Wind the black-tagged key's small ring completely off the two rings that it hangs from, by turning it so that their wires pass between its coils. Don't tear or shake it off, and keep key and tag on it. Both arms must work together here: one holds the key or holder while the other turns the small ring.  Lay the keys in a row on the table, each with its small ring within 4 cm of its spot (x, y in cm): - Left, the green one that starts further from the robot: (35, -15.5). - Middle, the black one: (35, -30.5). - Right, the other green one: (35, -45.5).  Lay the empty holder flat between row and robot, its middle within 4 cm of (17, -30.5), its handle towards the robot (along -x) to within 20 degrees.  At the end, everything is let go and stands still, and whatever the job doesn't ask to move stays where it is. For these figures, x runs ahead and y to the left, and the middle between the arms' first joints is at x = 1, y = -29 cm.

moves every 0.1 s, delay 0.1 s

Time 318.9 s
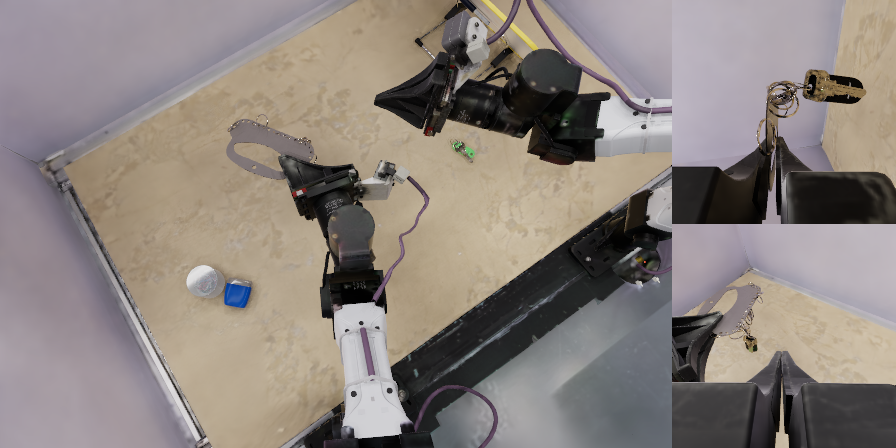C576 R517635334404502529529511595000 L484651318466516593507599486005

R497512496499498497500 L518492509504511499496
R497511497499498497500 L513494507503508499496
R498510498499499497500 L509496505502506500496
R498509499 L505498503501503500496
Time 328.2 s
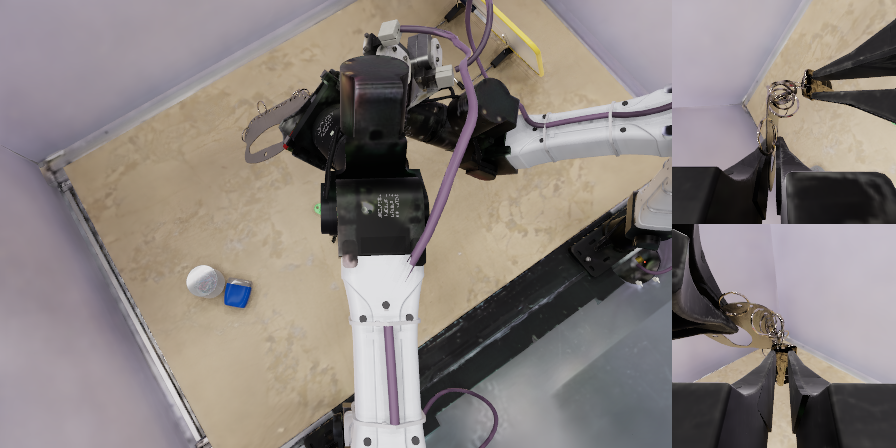C576 R495625327408465516513509599010 L487623318459555573571569488005

R499496499
R499496499
R499496499
R499496499
R500496499
R500497498
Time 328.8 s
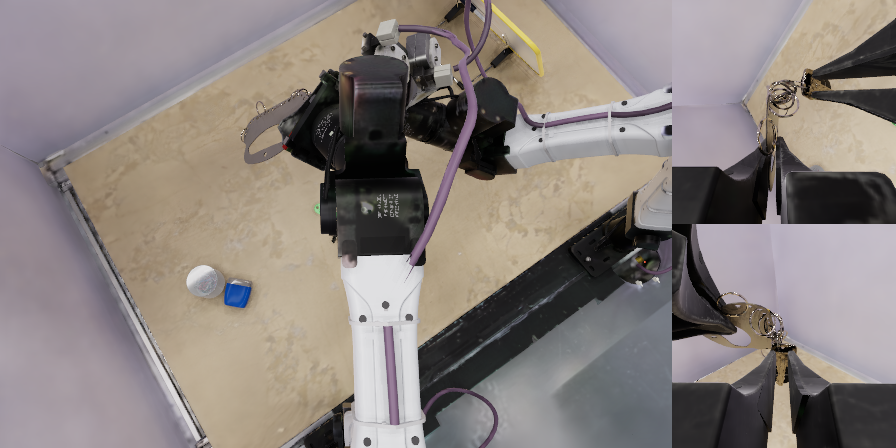C576 R495625327408465516513509599010 L486623318459555573571569488005

R500497498 L501501501
R500497498
R500497499
R500498499 L501501501
R500498499 L501502501
R500498499 L501502500
R501498499
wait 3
R500497500500498500500
R499496500
R499495501500497500500
R498494501500496500500
R498494502500495500500 L501502499
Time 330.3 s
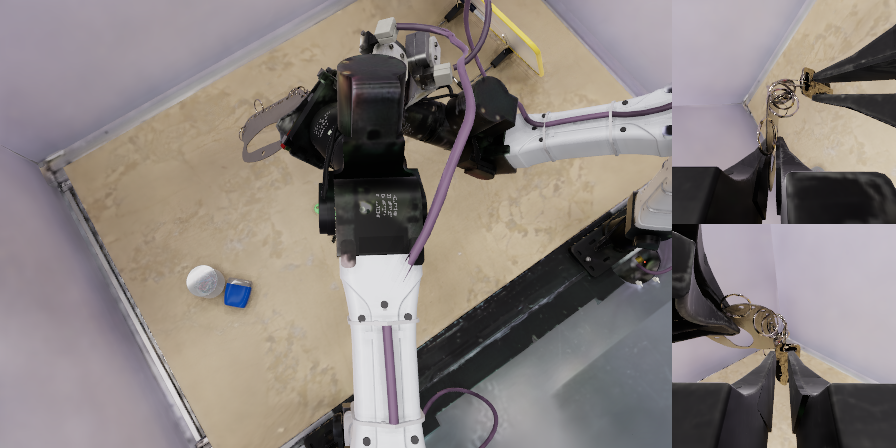C576 R495624326408465515513509599010 L486622318458554573571570489005

R498493503500495500500 L501503499
R499494503500496500500 L502503498
R500496503 L503505498
R500497503 L503506498497501500496
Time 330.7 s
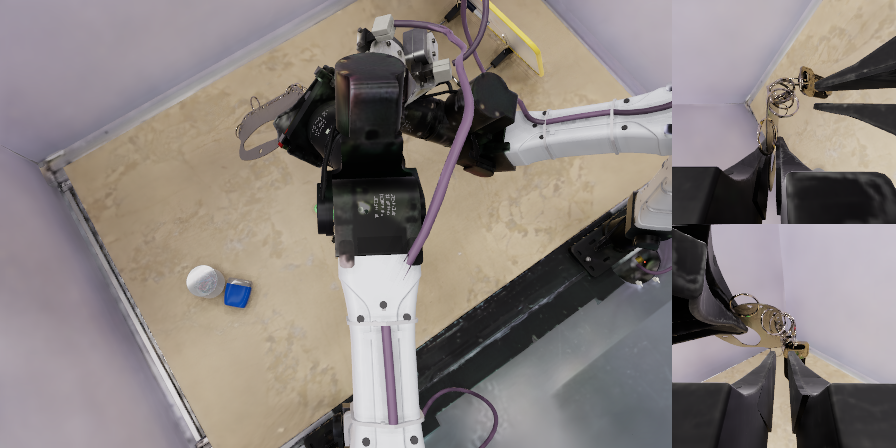C576 R494623325407465512509510599010 L485621318457553573571570491005

R500497504 L503506498497501500496
R500497505 L503506498497501500496
R500497505 L503505498497501500496
R501497505 L503505498497501500496
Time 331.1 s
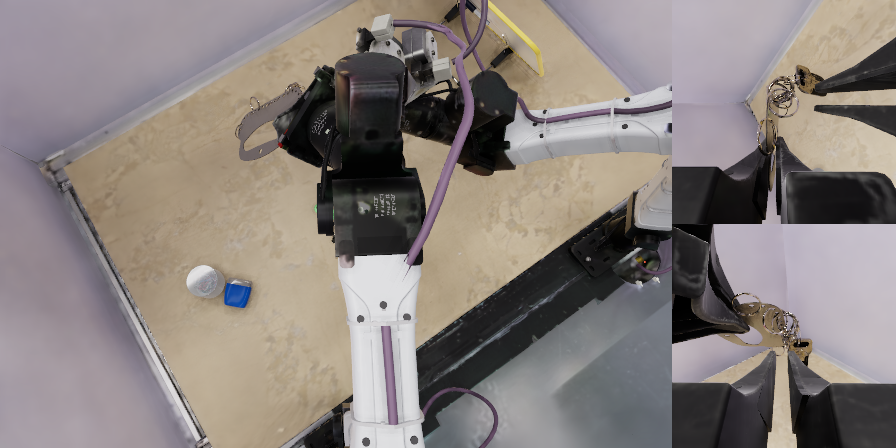C576 R494623325407465510507509599010 L485621318457553573571570492005

R501497505 L503505498497502500496
R501498504 L503504499498502500496
R501498504 L503504499498502500496
R501498504 L503504499498502500496
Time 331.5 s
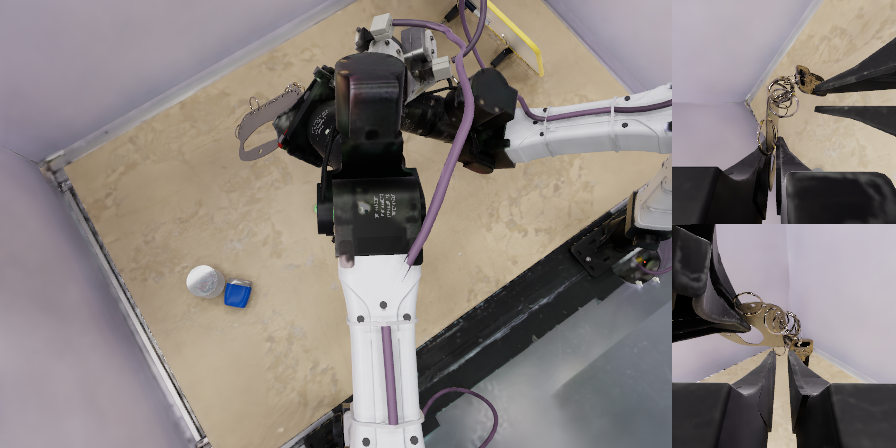C576 R494623325407465508505508599010 L485621318456552573571570493005

R501497504 L503504499497502500496
R501498504 L503504499498502500496
R501498504 L503504499498502501496
R501499503 L503505499497502501496
R501499503 L503505499497502501496
R500503500 L502501502
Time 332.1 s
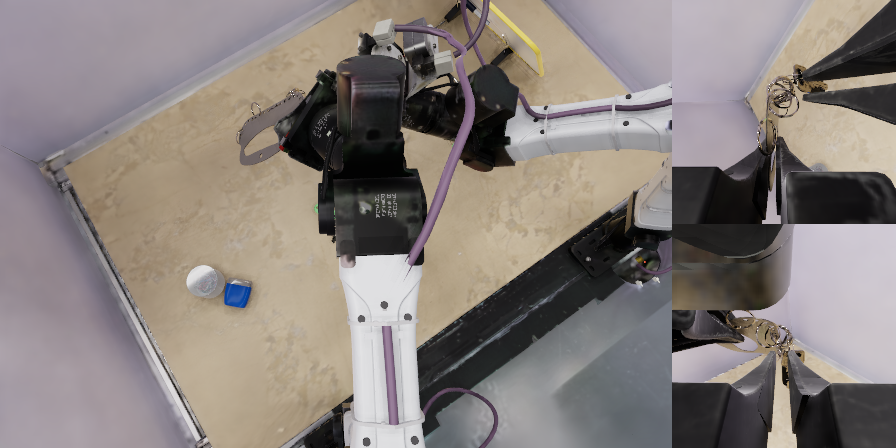C576 R494621326407464509506509599010 L486624317458557571570570486005

R500508496 L494489505507497499496
R500508495 L493489504507496499496
R500508496 L493489504507496499496
R501508497 L494489504507496499496
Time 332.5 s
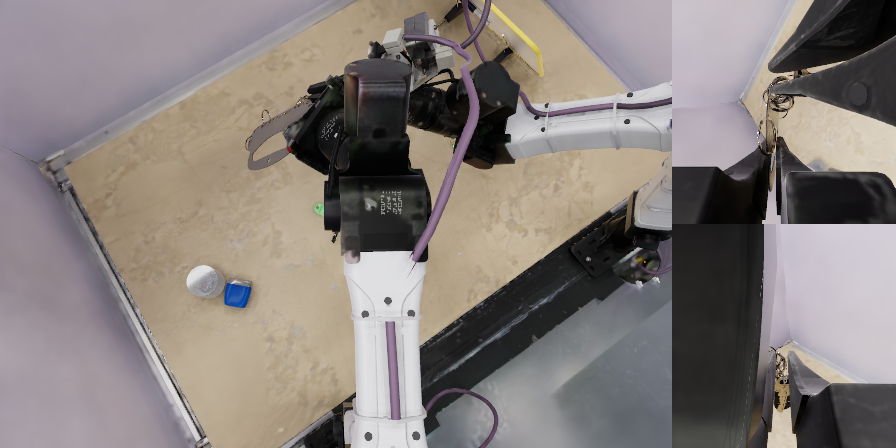C576 R494620327407463510507510599010 L488626317460559570570569482005

R501508498 L495489504507497499496
R501508498 L496490504506497499496
R501507498 L496490504506497499496
R500506497 L497490504506498499496
